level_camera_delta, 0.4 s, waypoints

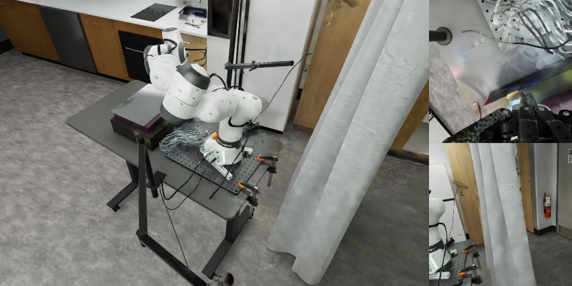R -162 828 1246, 12 99 4, -86 12 -49, 0. Camera 1075, 0 70 72, 100 0 0

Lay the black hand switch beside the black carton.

R628470444500538496500
